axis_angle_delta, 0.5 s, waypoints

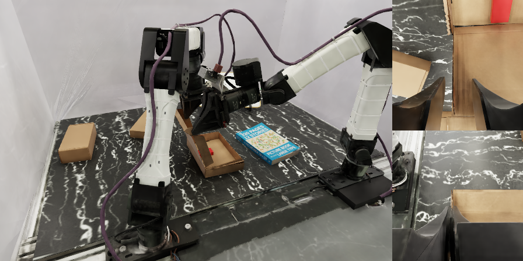R 173 138 185, 2 97 -22, 100 -3 -6, 0. L 352 97 142, 0 -12 -99, -99 10 -1, 30. Camera -352 336 506, 80 -31 -51, -36 -93 0

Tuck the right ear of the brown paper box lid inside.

right position: 0.1 -0.2 -0.2; rotation: -0.70 0.05 -0.71 0.2; gripper: 0.0
left position: 0.5 0.8 4.7; rotation: -0.99 -0.07 0.10 20.2; gripper: 4.0
